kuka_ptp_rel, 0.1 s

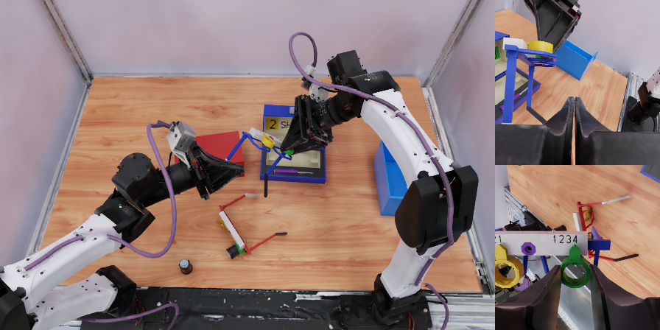R joints 18 101 97 -63 -42 19, 309 -80 233, 8 72 -69, 18 -69 -70, 29. L joints -36 55 31 30 30 -23, 218 34 282, 42 -90 9, -86 -36 35, 0. Camera -184 -10 942, 53 3 -85, 3 -100 -2

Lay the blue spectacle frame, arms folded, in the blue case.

R: PTP_REL {A1 -0.29, A2 -1.60, A3 -0.60, A4 0.85, A5 -1.71, A6 -5.66}
R: GRIP(17.8)
L: PTP_REL {A1 1.46, A2 2.44, A3 0.92, A4 2.60, A5 4.86, A6 -4.37}
